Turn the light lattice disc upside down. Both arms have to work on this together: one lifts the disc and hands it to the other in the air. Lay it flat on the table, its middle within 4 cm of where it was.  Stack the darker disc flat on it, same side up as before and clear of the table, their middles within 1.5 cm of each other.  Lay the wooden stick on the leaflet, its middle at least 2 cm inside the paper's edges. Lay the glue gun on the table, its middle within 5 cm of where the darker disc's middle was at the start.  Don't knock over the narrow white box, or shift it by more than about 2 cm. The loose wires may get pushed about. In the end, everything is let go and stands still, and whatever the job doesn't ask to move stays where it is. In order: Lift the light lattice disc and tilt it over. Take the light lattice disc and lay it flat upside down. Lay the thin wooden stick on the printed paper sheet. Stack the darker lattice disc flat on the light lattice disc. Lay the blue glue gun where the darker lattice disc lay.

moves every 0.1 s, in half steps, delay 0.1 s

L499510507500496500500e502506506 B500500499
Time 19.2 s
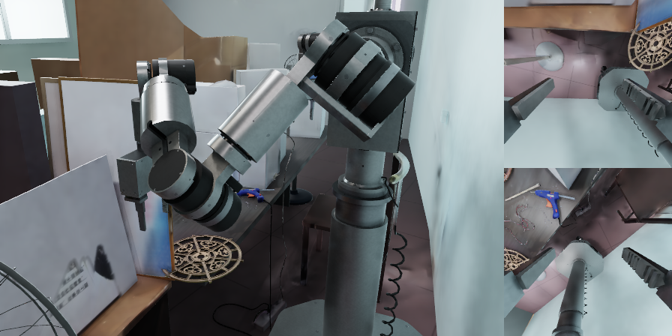C520 R548592633502600500592498540078e591548666 L446602436498600501535499594078e472558385 E500556

R498500494 L497538531504482499500e509526522
R496500495 L500576558505468496500e518552545
R497500497 L508610579504458494500e530570563
R498498494 L521634591503450492500e544582577
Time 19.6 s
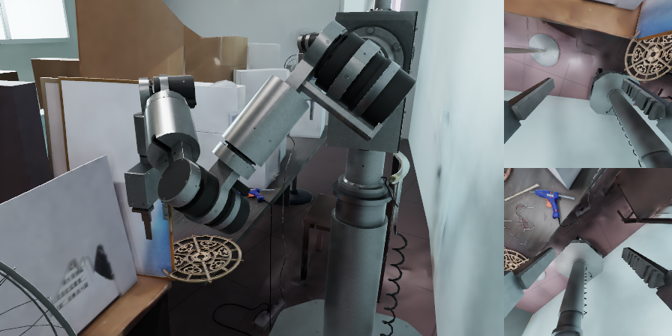C520 R548592633503600500592498540078e591548666 L446617447501600503513497599078e476567394 E500556

R498498494 L542648599500446494500e562586589
L561652605497448497500e575582595
L578646602496454500500e586572595
L591630597498458501500e592560588
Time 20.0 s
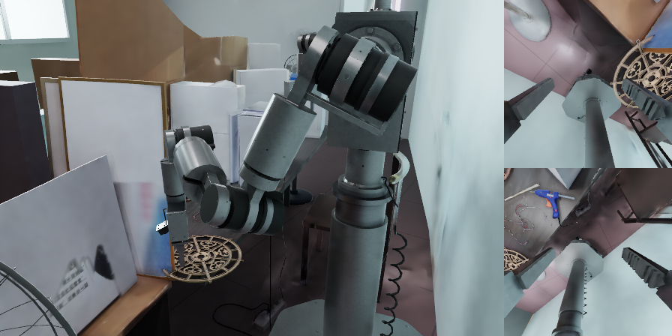C520 R548592632503600499592498540078e591548666 L458649468503600501473500596078e489582413 E500556

L595604591499466503500e589544581
L584578576499476503500e577528568
L568552561499484503500e560516552
L543528537501490502500e535508529
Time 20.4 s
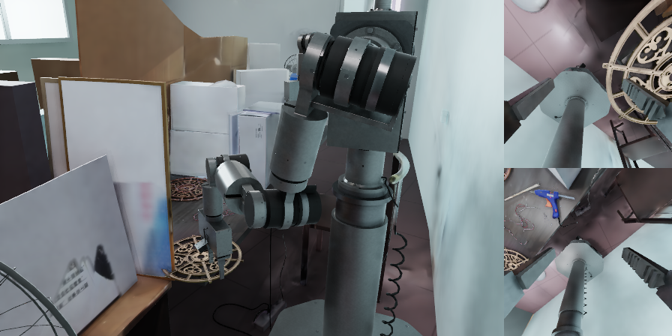C520 R548592632503600499592498540078e591548666 L474666483501600499455501589078e504590427 E500556

L512508514e514504507
L501502502
L500502500
hold
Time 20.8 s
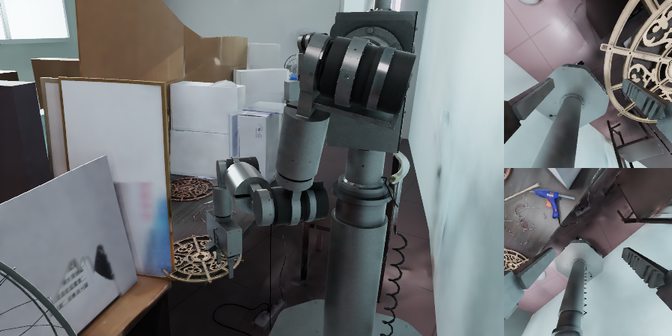C520 R548592632503600499592498540078e591548666 L478668487500600500453501588078e508591431 E500556

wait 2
B503496504
B506492508
B509489511
B512486513
B513486514
B513485514
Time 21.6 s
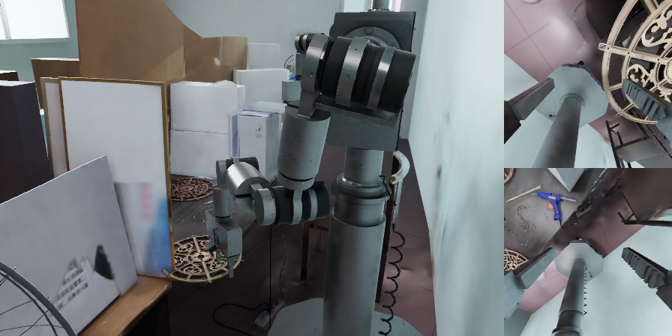C520 R545592635503600500591498542078e588548669 L478668488500600500451500587078e508591432 E500556

B513485514
B513485515
B513485515
B513485515
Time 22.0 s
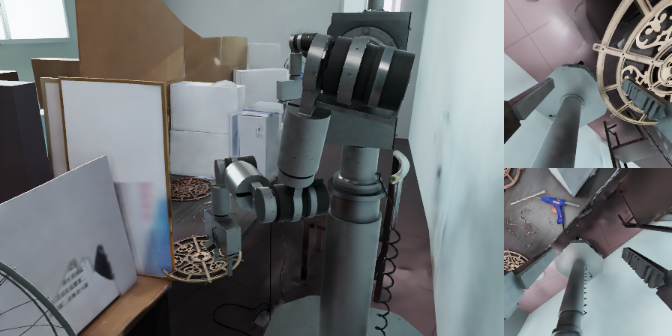C520 R540592638503600500590498544078e582548674 L477668490500600500449500586078e509591435 E500556

B513486515
B513486514
B513486515
B510489510
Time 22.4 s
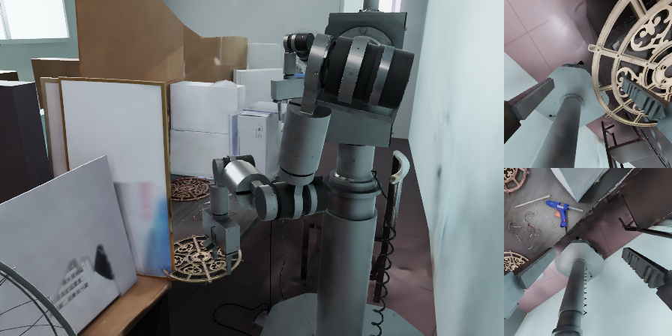C520 R535592642503600500588498547078e576548678 L476668491500600500446500584078e509591437 E500556

B507492507
B504496504
hold
hold
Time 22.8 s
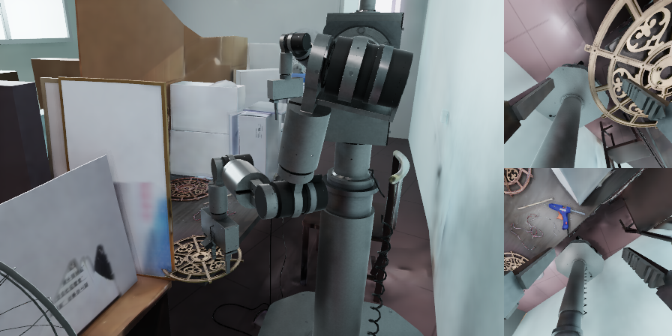C520 R532592644503600500588498548078e572548680 L475668492500600500445500584078e509591438 E500556

hold
hold
L498506501500500500460
L498514501500500500460
L497516503500500500468
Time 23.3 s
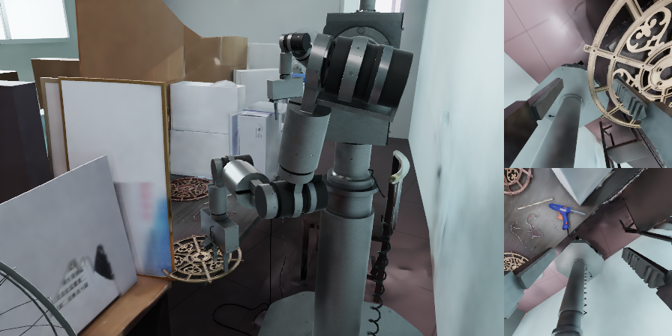C520 R532592644503600500588498548078e572548680 L475670492500600500445500583050e509591438 E500556

L497518503500500500483e480492496
L498518501500500500494e479492492
L496516501
L497516503
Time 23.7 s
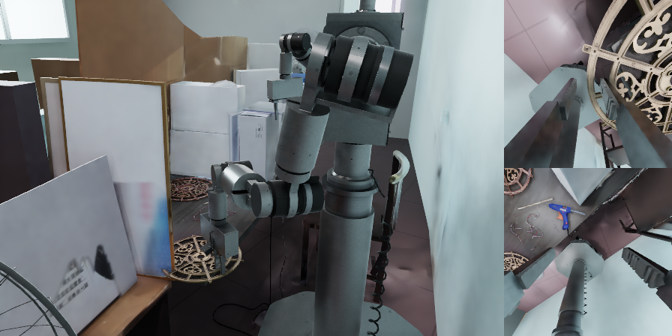C520 R532592644503600500588498548078e572548681 L474674492500600500445500583026e507590438 E500556

L499516502
L500522500
L500526500
L500518500
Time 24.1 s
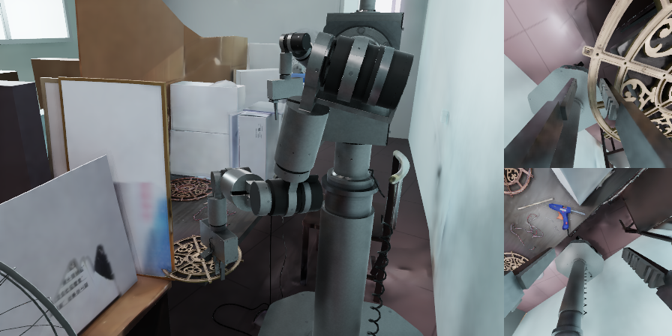C520 R532592644503600500588498548078e572548681 L474678492500600499444501583026e506589439 E500556

L499510502e490494501
L499504502500502500474e489494499
L499500498500500500474
L500500500500500500490
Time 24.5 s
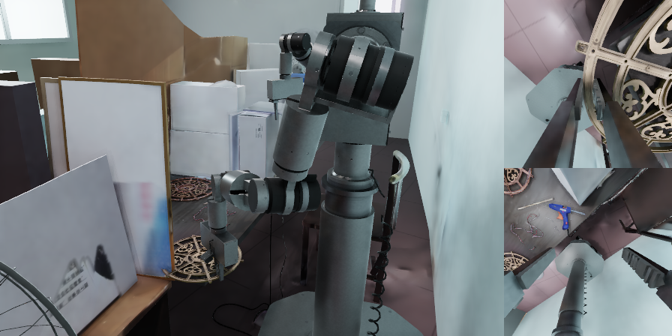C520 R532592644503600500588498548078e572548681 L474680493500600500445500583011e505588440 E500556

L500500500500500500490
L500498500500500500490
L511500507
L518500518
L520498519
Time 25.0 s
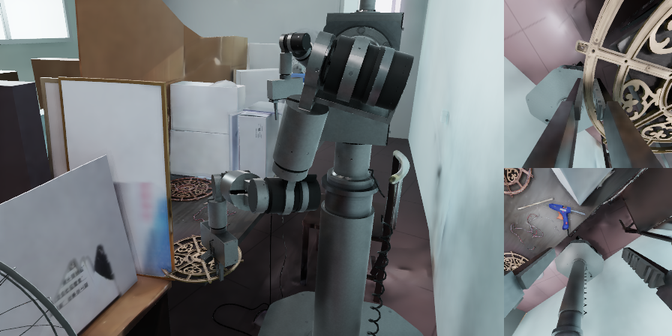C520 R532592644503600500588498548078e572548681 L475680495500600500445500583011e505588440 E500556

L520498519
L520498519
L518498518
L515498516
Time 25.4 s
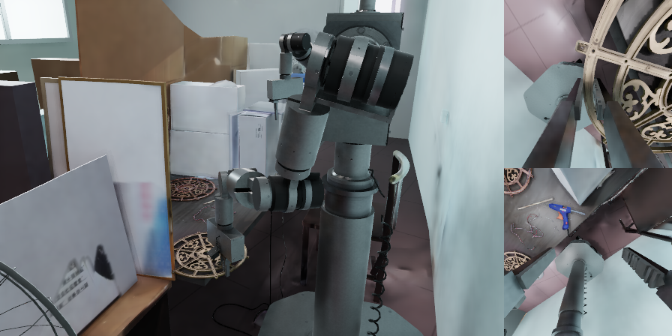C520 R532592644503600500588498548078e572548681 L479680498500600500445500583011e507589443 E500556

L515490514
L517482514
L514486510
L506484505
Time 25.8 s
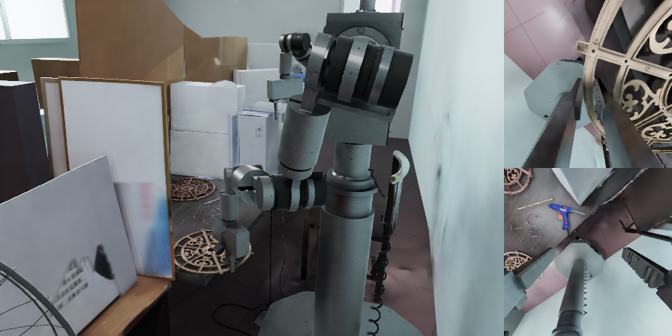C520 R532592644503600500588498548078e572548681 L482678501500600500445500583011e509589444 E500556

L503476503
L503472503
L502472501
L502476501
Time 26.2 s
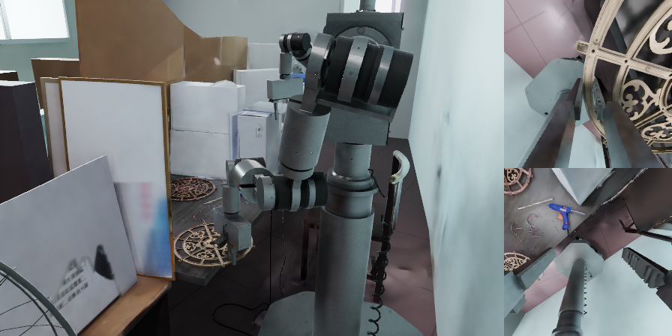C520 R532592644503600500588498548078e572548681 L483672502500600500445500583011e509589444 E500556

L502490499
hold
hold
hold
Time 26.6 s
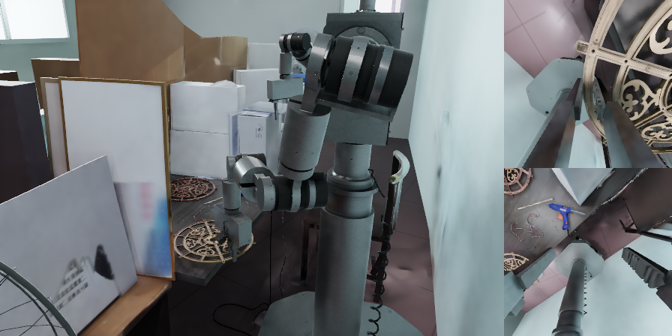C520 R532592644503600500588498548078e572548681 L483670503500600500445500584011e509589444 E500556

L502498508506498498490e501502496
L512492532519494492490e499504484
L524482560535490485490e495508468
L531462581551484480490e494510454
L530432593559480476490e493510444
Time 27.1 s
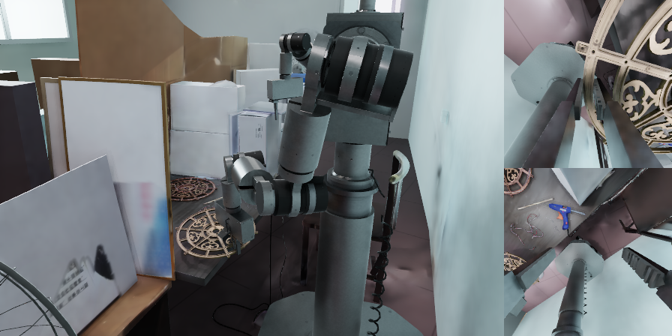C520 R532592644503600500588498548078e572548681 L487667512507598520440488579011e509590439 E500556

L528396598567478471490e492508438
L522364594570478470490e492506433
L517336576570478468490e492502431
L511320555565478468490e492500433
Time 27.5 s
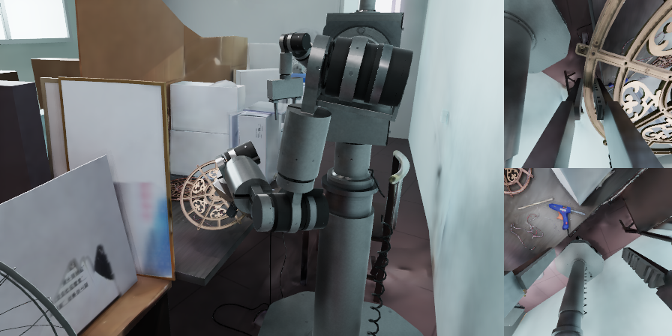C520 R532592644503600500588498548078e572548681 L493641533519572567423469555011e507592426 E500556

L507326529558482470490e494498439
L504342513549486475490e497496449
L502380499536490481490e497496461
L501428498522496489490e497496478
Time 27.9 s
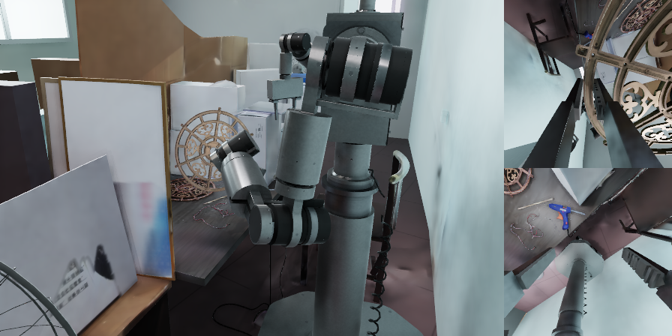C520 R532592644503600500588498548078e572548681 L495603539520531593409470530011e506592414 E500556

L499476498507498496490e498498494
hold
hold
hold
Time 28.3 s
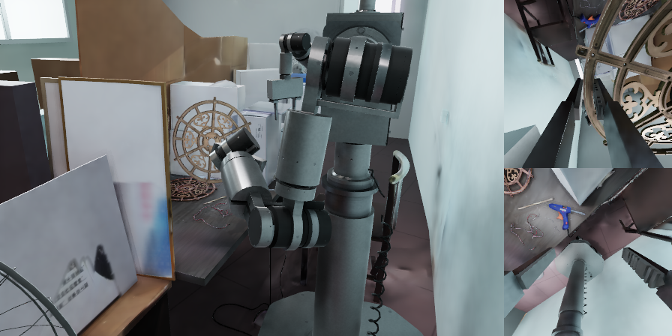C520 R532592644503600500588498548078e571548680 L495600539520527594408471528011e506592411 E500556

hold
R495502489496502499500e497504497
R482508453481506499500e488520487
R467510405461512497500e477538472
R458508362445518492500e470554457
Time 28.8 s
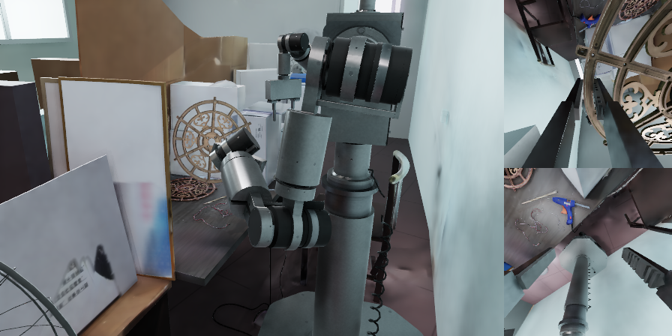C520 R529593636502599489589503545078e570551678 L495600539520527594408471528011e506592411 E500556

R451496331431524486500e467570441
R447478311418530477500e471582425
R444458302408536467500e478590408
R440442316403540456500e491590396
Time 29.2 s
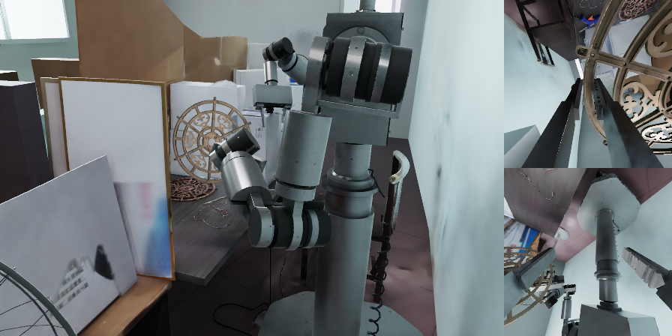C520 R517591599506577437598508520078e564566664 L495600539520527594408471528011e506592411 E500556

R436430338403540448500e501586387
R435432367407538441500e513578383
R433442397412534437500e519564383
R437460425422528436500e524550392
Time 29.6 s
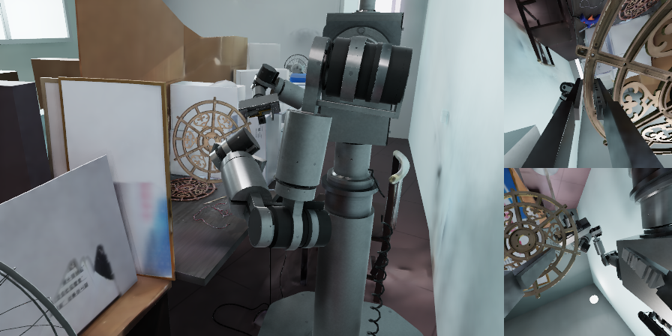C520 R503577567499514401596472495078e564583641 L495600539520527594408471528011e506592411 E500556

R446480447437520444500e524536407
R457492469454516458500e519522432
R478496482472508475500e515512460
R494500494489502491500e504504486
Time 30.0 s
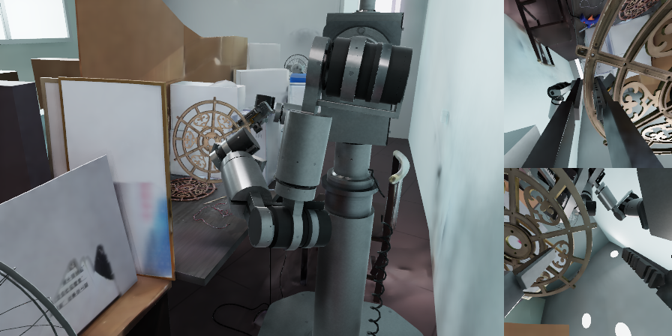C520 R492573557482476405578437501078e569591624 L495600539520527594408471528011e506592411 E500556

R499500498
hold
hold
hold
R498496492500500500460
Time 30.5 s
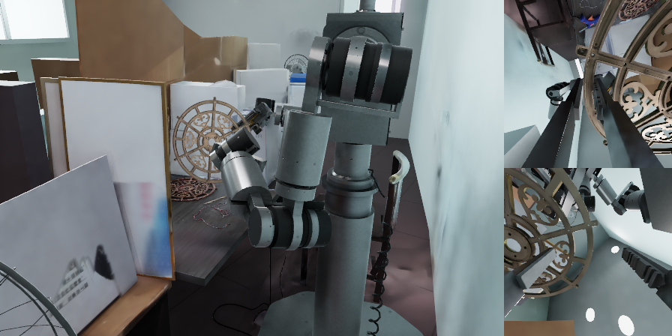C520 R492573556481473406576436502078e570591622 L495600539520527594408471528011e506592411 E500556

R496492487499502498460
R495492485499502498468
R495492485502502499483
R495492485501502498494e502498512
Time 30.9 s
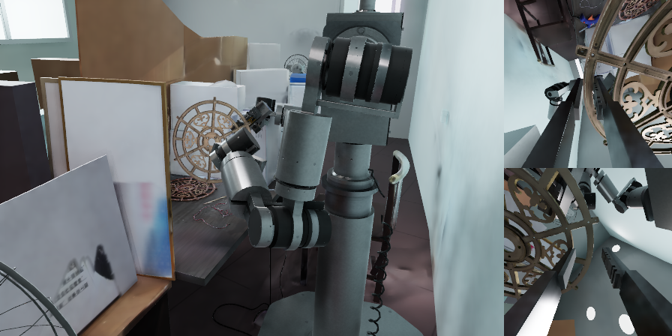C520 R491571554479473406576435502029e570592621 L495600539520527594408471528011e506592411 E500556

R497492484e500498515
R497492484
R495492485499502498500
R496492480 Le509504508
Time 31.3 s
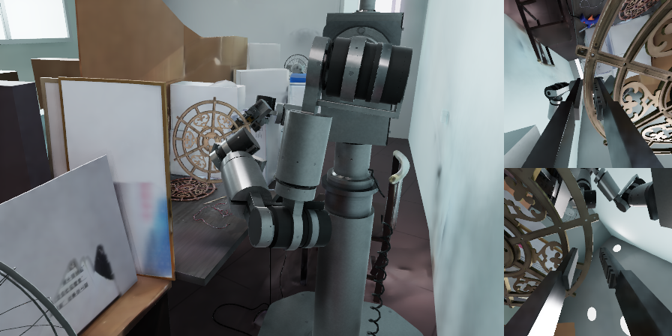C520 R490569550478473406575434501026e570591622 L495600539520527594408471528011e506592411 E500556

R495494476 Le509504508
R495496485e493494512
R498496492e494494521
R500498492
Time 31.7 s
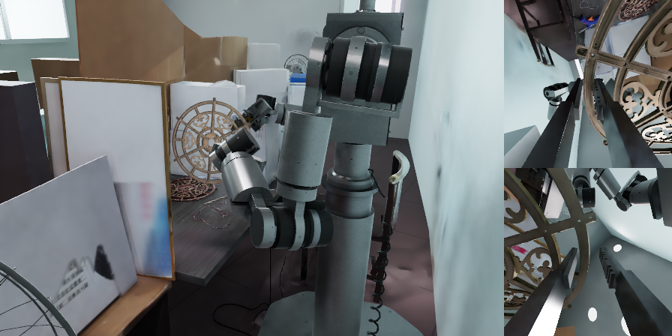C520 R489568546478473406575433502025e569591621 L495600539520527594408471528011e507592412 E500556

R499500496500500500474
R499500498500500500474
R500500500500500500489
R500500500500500500489
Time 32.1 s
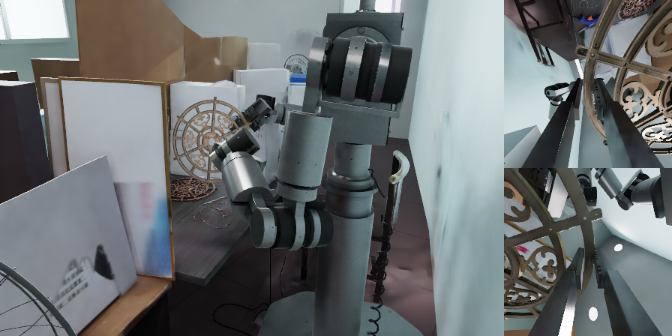C520 R489568545477473406574433501011e569591622 L495600539520527594409470528011e507592412 E500556

R500500500500500500489
L500500500500500500515
L500500500500500500515
L500500500500500500505
hold
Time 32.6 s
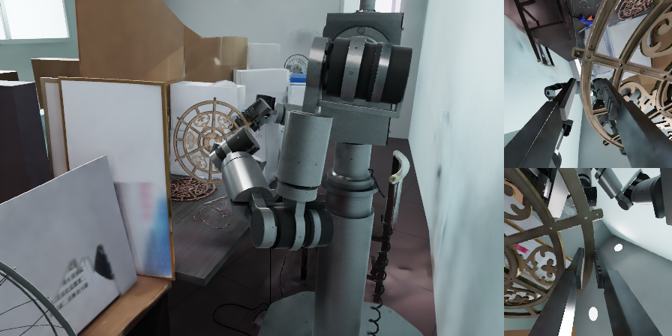C520 R489568545477473406574433501011e569591622 L495600539520527594409470528027e507592411 E500556

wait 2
R503492510 L498490492
R506486519 L495482485
R504486522 L495480483
R504486522e501496531 L497480482
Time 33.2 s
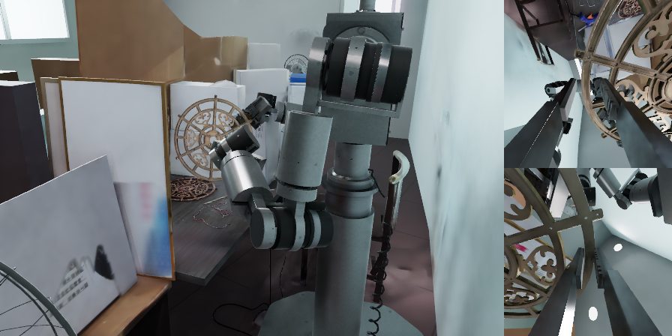C520 R489566547477473406574433501011e569591624 L494597537520527594409471528026e507592410 E500556

R505486524e502496533 L497480482
R505486524 L495482483
R504484522 L495480483
R502492514 L497488490
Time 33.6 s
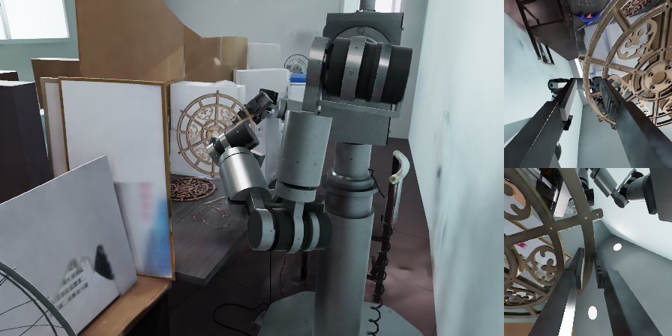C520 R491563552477473406574433501011e570590629 L493593533520527594409470528026e506591407 E500556

R501498504
hold
hold
hold
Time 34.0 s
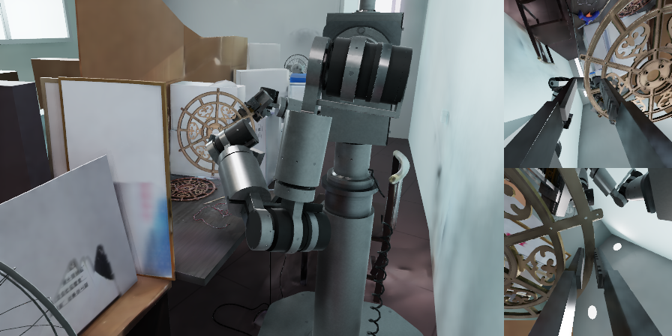C520 R491562553477473406574433501011e571590630 L493592532520526594409470528026e505591407 E500556

hold
R501506498502500501490e500500500
R506522494508500506490e504502499
R512544492517502514490e509504502
R518566490525502520490e513504502
R526584490532500522490e518506503
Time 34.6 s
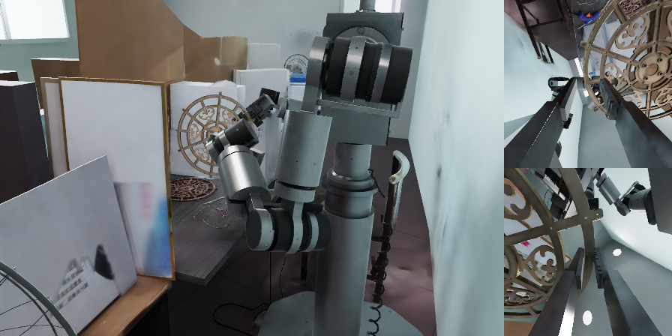C520 R493571552478482404581441493011e572591630 L493592532520526594409470528026e505591407 E500556

R533602490540498528490e522508504
R539618497545496532490e526508505
R544632506550492535490e531508505
R550642514553488538490e533508505
